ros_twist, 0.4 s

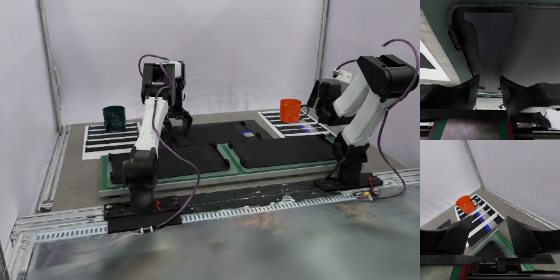R 300 -395 152, 79 -62 0, -59 -76 -27, 88. L 436 138 31, 0 1 -100, 12 -99 -1, 49. Camera -914 343 565, 90 -22 -38, -24 -97 0

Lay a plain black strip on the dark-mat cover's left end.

right_twist: {linear: {x: 0.000, y: 0.000, z: 0.000}, angular: {x: 0.00, y: 0.00, z: 0.00}}
right_gripper: {position: 0.088}
left_twist: {linear: {x: 0.001, y: 0.001, z: 0.001}, angular: {x: -0.01, y: -0.01, z: -0.01}}
left_gripper: {position: 0.039}
